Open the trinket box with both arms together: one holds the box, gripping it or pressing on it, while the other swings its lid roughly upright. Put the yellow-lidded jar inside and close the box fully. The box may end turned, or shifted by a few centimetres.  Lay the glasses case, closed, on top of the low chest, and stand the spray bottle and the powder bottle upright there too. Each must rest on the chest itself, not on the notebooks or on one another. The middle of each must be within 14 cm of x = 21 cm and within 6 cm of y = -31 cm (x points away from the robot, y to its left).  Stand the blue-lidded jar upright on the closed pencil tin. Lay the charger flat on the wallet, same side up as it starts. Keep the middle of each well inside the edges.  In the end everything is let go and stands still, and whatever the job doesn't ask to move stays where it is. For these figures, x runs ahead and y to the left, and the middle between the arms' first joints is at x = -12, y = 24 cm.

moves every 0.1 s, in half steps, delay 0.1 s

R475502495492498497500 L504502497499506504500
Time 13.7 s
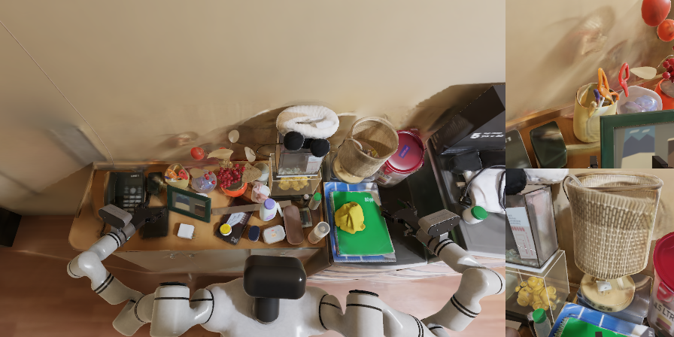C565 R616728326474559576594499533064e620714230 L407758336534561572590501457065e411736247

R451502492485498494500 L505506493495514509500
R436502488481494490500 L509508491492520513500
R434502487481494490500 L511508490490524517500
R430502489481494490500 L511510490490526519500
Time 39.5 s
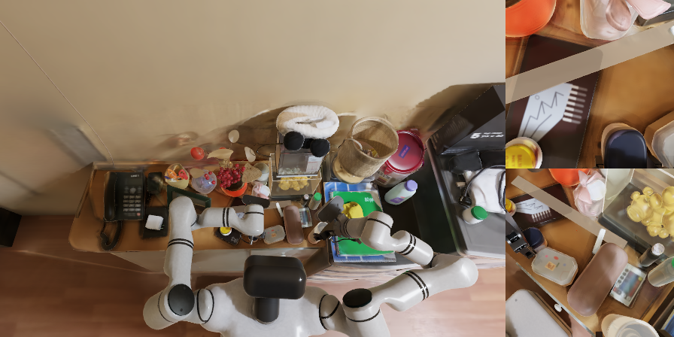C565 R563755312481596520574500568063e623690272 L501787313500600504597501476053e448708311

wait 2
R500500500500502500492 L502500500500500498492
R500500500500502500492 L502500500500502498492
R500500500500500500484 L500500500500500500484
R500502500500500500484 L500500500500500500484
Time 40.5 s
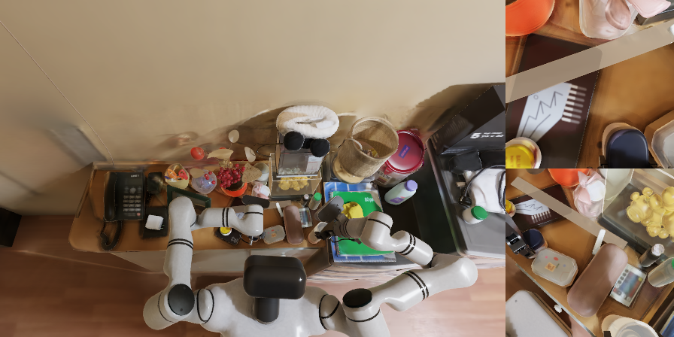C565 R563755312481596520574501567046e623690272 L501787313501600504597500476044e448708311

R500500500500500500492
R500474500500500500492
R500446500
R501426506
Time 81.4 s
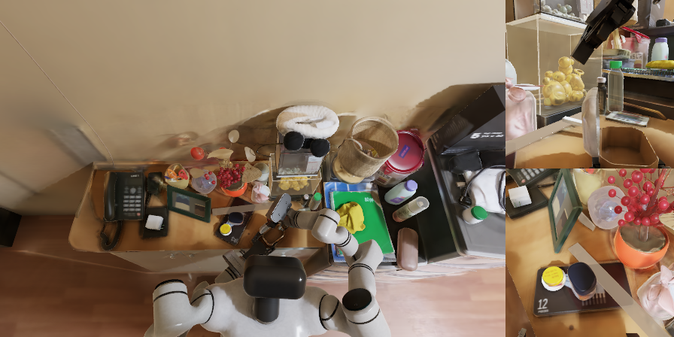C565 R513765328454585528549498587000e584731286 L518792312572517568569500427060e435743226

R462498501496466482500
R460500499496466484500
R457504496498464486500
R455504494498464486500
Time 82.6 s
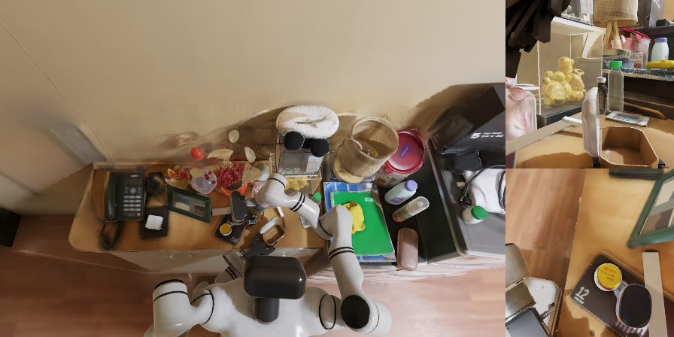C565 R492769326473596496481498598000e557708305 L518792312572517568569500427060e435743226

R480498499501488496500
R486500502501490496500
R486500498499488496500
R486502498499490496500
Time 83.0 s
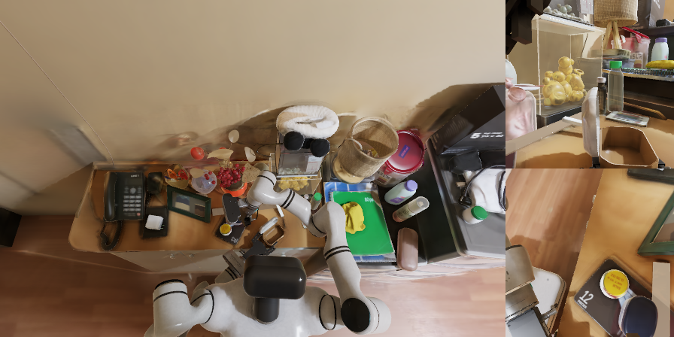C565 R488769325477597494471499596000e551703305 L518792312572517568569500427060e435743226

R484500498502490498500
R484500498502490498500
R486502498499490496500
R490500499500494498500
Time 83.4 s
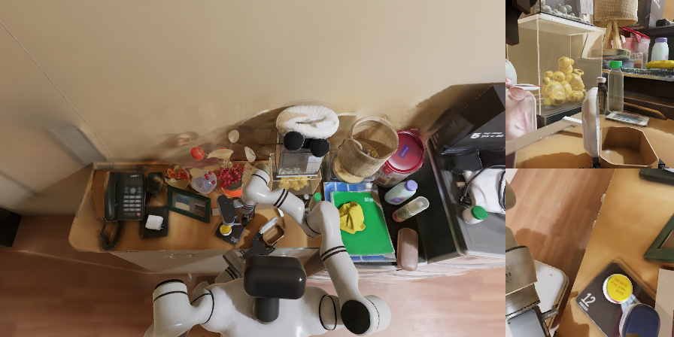C565 R486770325480598492464500593000e547701305 L518792312572517568569500427060e435743226

R494498499
hold
hold
hold
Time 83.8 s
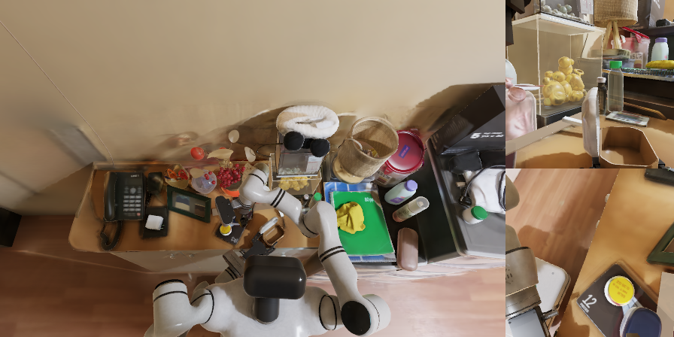C565 R485770324481598491462501592000e544700304 L518792312572517568569500427060e435743226

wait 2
R481510496500500500540
R464520489500500500540
R453530480500498500540
R451534480500498500529
R470522488500500498516
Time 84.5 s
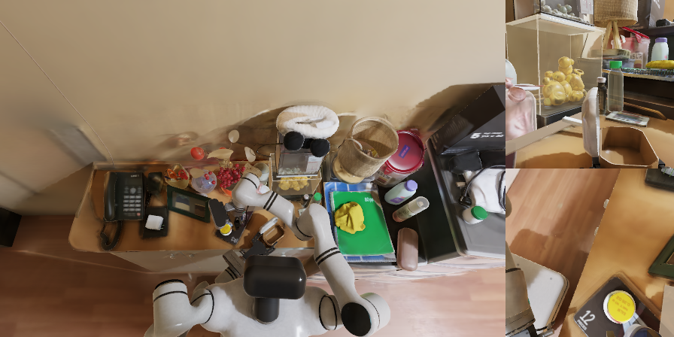C565 R478774322480598491462501593044e539700302 L518792312572517568569500427060e435743226

R480524488500500498508
R483532492
R483536490
R489520493e494498497
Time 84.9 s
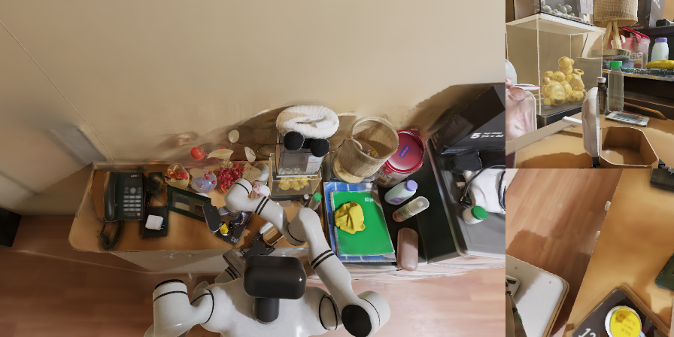C565 R474780321481598491463501593055e533700299 L518792312572517568569500427060e435743226

R493516495e498496500
R494516499
R496518501
R497516496
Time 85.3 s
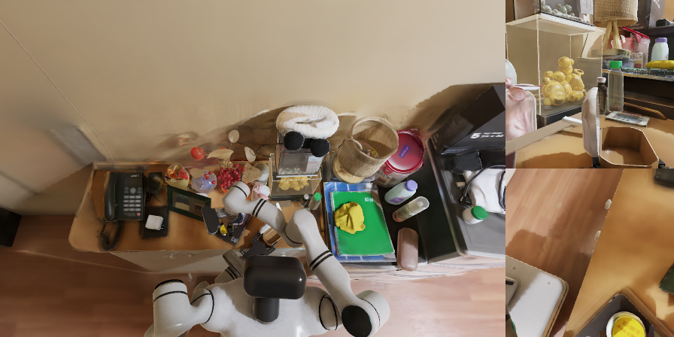C565 R472784320481598491463501593055e532700298 L518792312572517568569500427060e435743226

R497514496
R498514498
R498514498
R496514497
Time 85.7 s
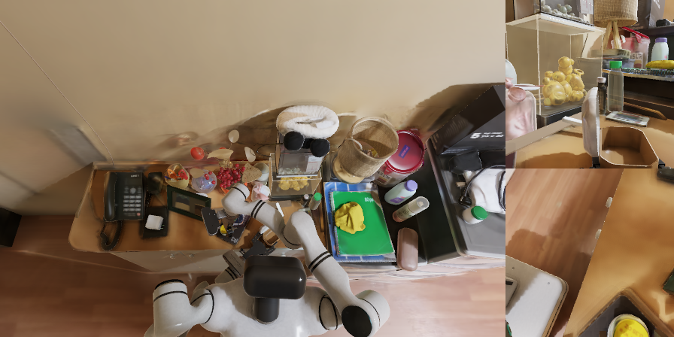C565 R472786320481598491463501593055e530701297 L518792312572517568569500427060e435743226

R497508496
Re507498505
hold
hold
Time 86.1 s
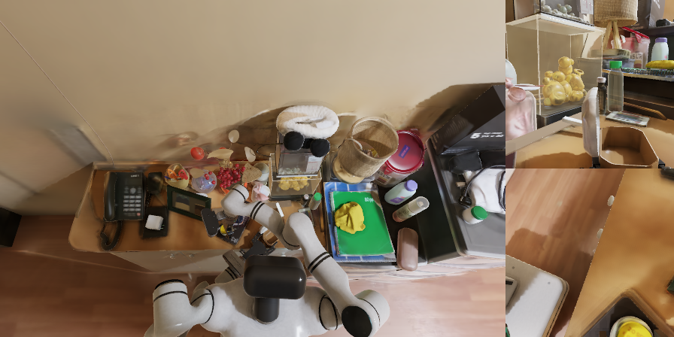C565 R472788319481598491462501593055e530701296 L518792312572517568569500427060e435743226

hold
hold
hold
hold
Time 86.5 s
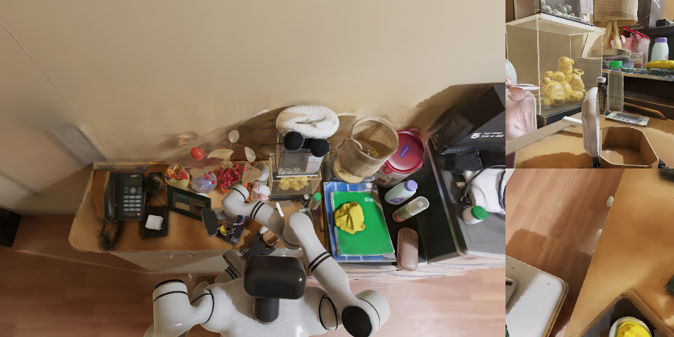C565 R471788319481598491462501593055e530701297 L518792312572517568569500427060e435743226

R500500500500500500494
R500500502500500502494
R500500502500500502488
R502502502500500500488
R500500500500500500488
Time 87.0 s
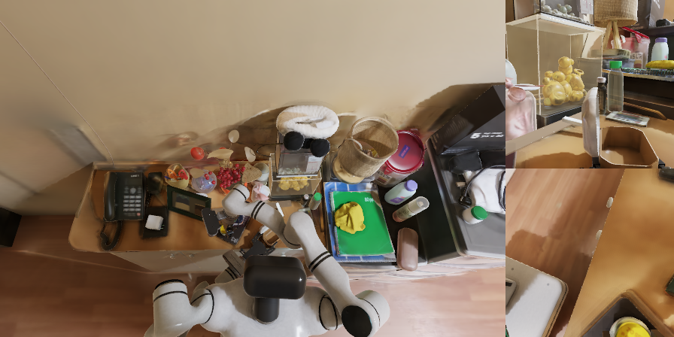C565 R472788320481598491462501593045e531701297 L518792312572517568569500427060e435743226

R498500498500500500488
R500500498500500500488
R500500500500500500494
R500500500500500500494
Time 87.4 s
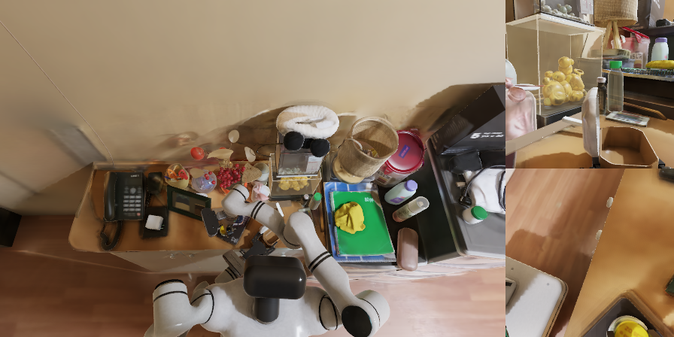C565 R471788319481598491462501593039e531701297 L518792312572517568569500427060e435743226

R500478502500510500494
R500456500500518500504
R503432504502526500500
R505420505502534500500
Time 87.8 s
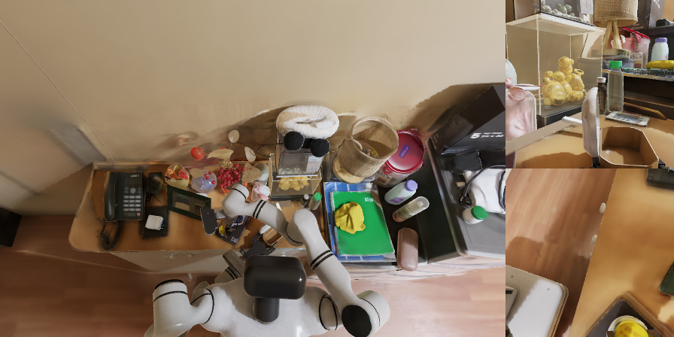C565 R471782319480598493472501596039e533700299 L518792312572517568569500427060e435743226

R515426506502534500500
R527438505502534500500
R541458503500536500500
R551472501500536500500e562488524
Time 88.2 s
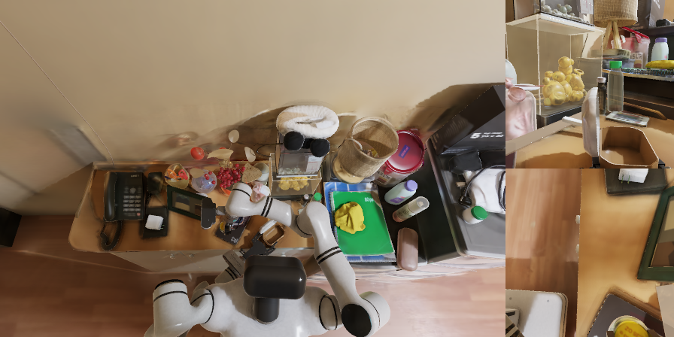C565 R474768319479598498498501600039e541695304 L518792312572517568569500427060e435743226

R564488500502536500500e569496521
R568492497502536500500
R572498499500536500500
R570500499500536500500
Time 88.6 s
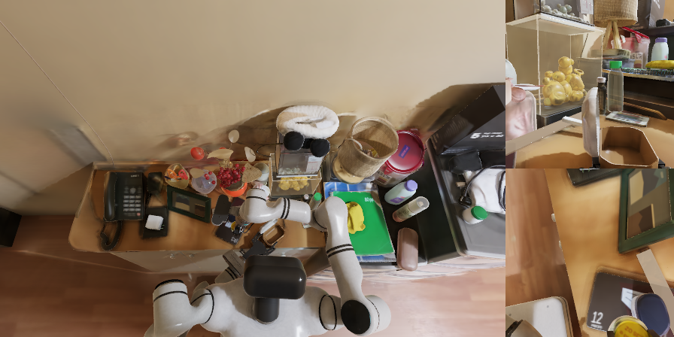C565 R486765317479598504525501597039e554695308 L518792312572517568569500427060e435743226

R572502499502536498500
R572500497502536498500
R572500497500536500500
R572500499500536500500
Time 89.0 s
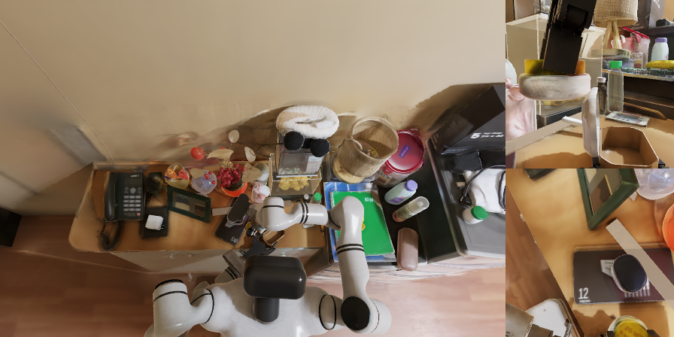C565 R500765316481598510550501587039e566698308 L518792312572517568569500427060e435743226

R572498497500536500500
R570498497502536500500
R566510497502536498500
R562520498500532498500e540530485
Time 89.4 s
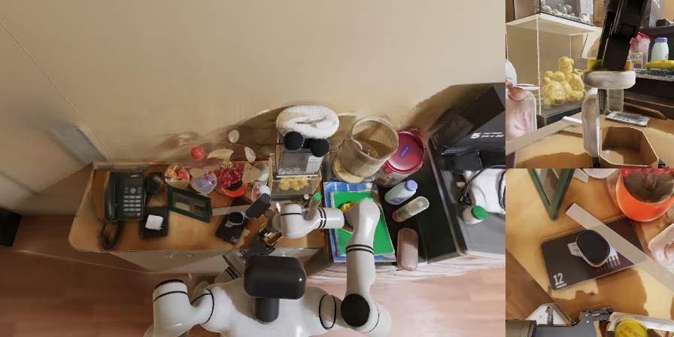C565 R514765315484598514571501570039e576700307 L518792312572517568569500427060e435743226

R542536498500520500500e530540482
R520546499500510500500
R506544497
R502524498
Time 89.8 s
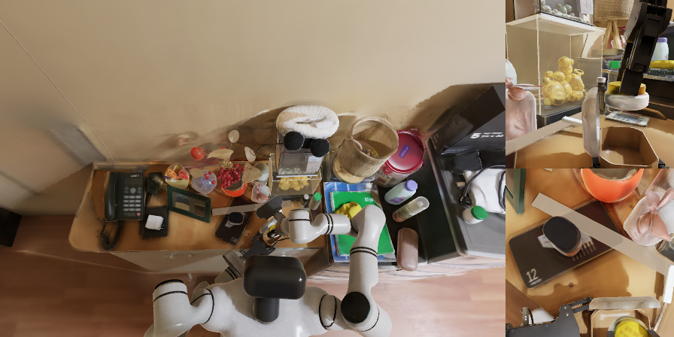C565 R521773315487598516579500561039e582706304 L518792312572517568569500427060e435743226

R500518500
R498520500
R498522498
R498518500
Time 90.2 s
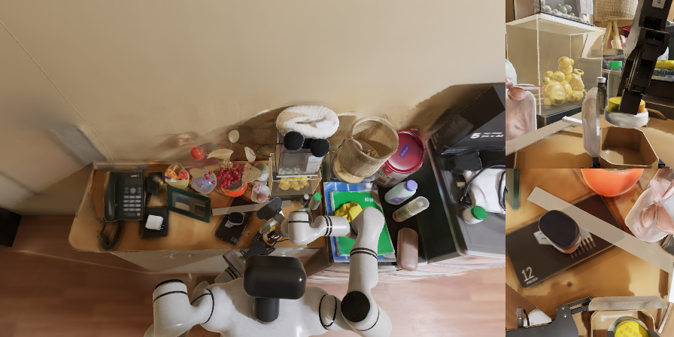C565 R521777315487598516579500561039e583709303 L518792312572517568569500427060e435743226

R500516500
R500514500
R500514500
R498514500
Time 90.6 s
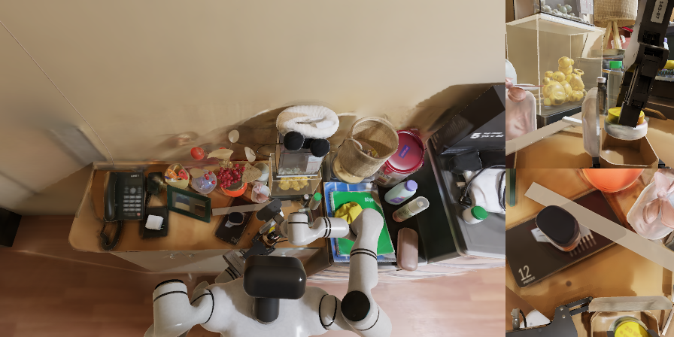C565 R521780315487598516579500561039e583711302 L518792312572517568569500427060e435743226

R500512500
R500506500
hold
hold
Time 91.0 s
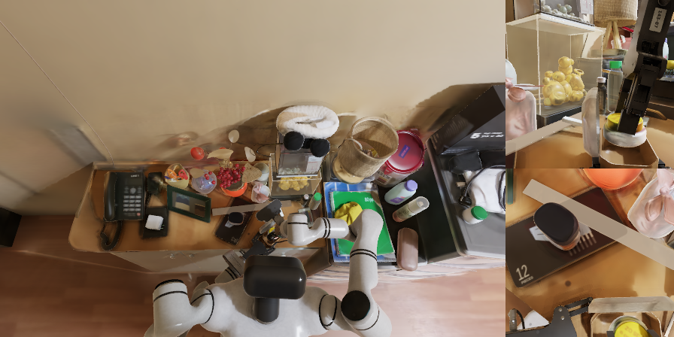C565 R521782315487598516579501561039e583712301 L518792312572517568569500427060e435743226

hold
R500514500
R502526498
R502526498
R500520500
R500516500
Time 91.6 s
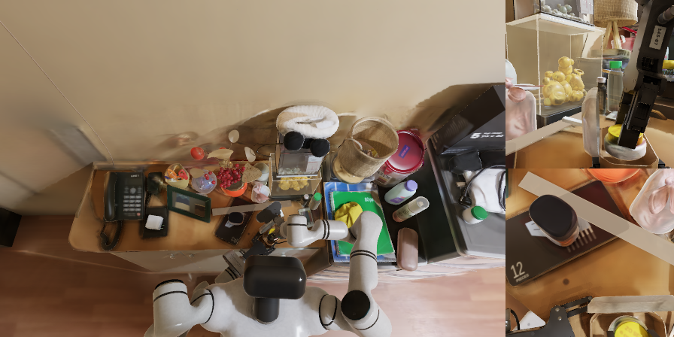C565 R522786315487598516579500561039e584714300 L518792312572517568569500427060e435743226

R500514498
R500512500
R500512500
R500514500
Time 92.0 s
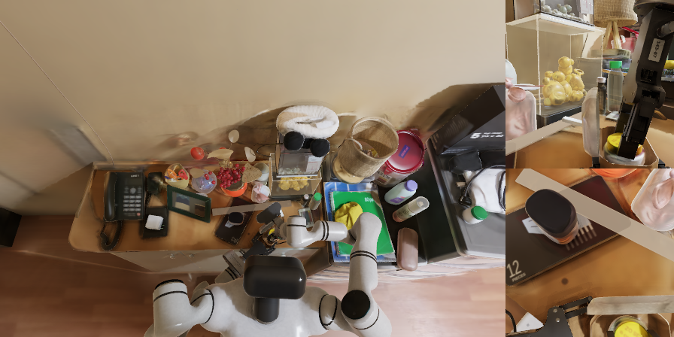C565 R522789315487598516579500561039e584715299 L518792312572517568569500427060e435743226

R500512498
R500506500
R498500500
hold
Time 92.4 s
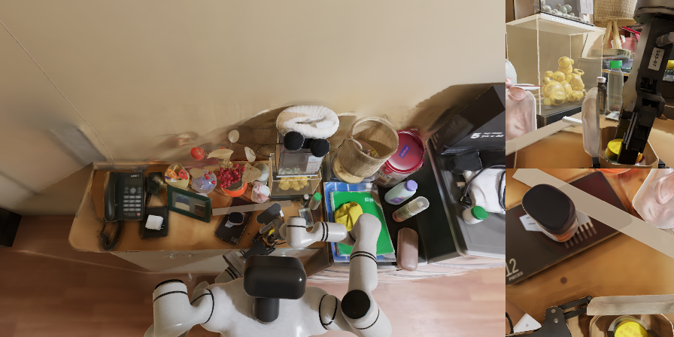C565 R522790315487598516579500561039e584716299 L518793312572517568569500427060e435743226

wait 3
R500498500500502500514
R500498500500502500511
R500472500498500498508
R500446500
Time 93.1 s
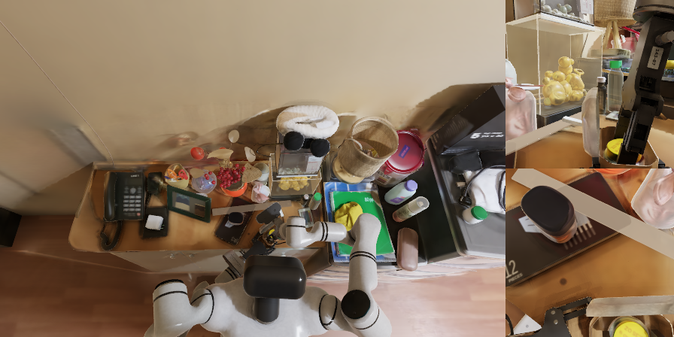C565 R522789315487598516580501560049e583715300 L518793312572517568569500427060e435743226

R503418504496500497500
R506406501493500493500
R496422515495500495500
R487446524
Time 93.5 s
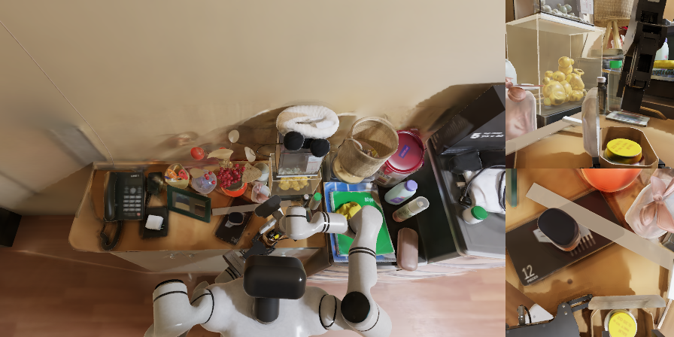C565 R521772316490599511580501560049e579706305 L518793312572517568569500427060e435743226

R473472540
R462490551
R458502552
R462506547
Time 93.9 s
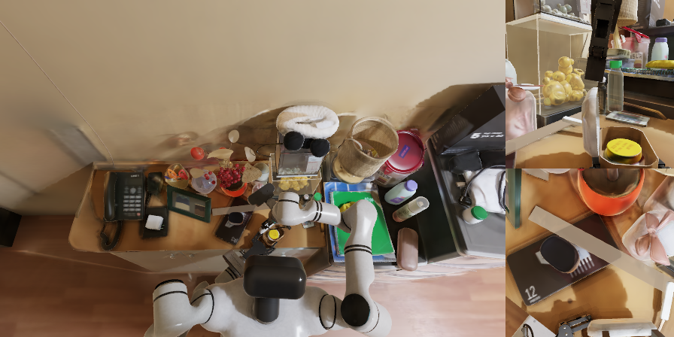C565 R515769325490599511580501560049e573701307 L518793312572517568569500427060e435743226

R479530527
R493552507
R519538473
R534512451
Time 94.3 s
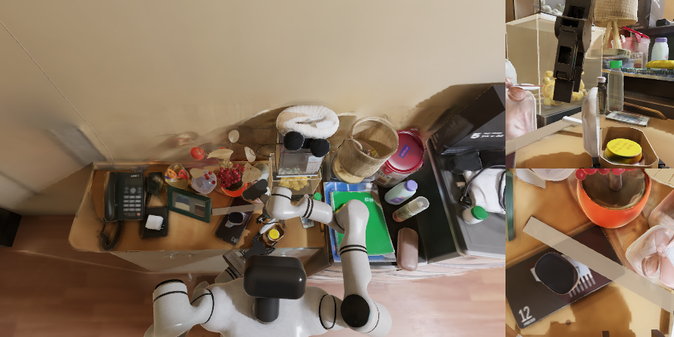C565 R512775327490599511580501560049e571703307 L518793312572517568569500427060e435743226

R540504452502500500500e542530484
R537510461504500503500e544534480
R528518468507502505500
R525522475506502503500
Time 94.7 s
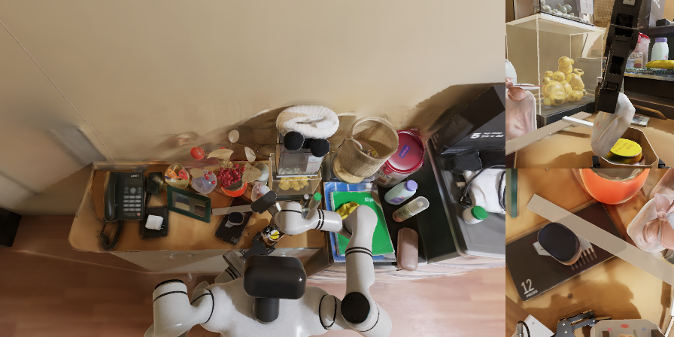C565 R519776318489598514580501561049e578709304 L518793312572517568569500427060e435743226

R516516486
R511514490503500504500
R509514493
R509516491502502502500
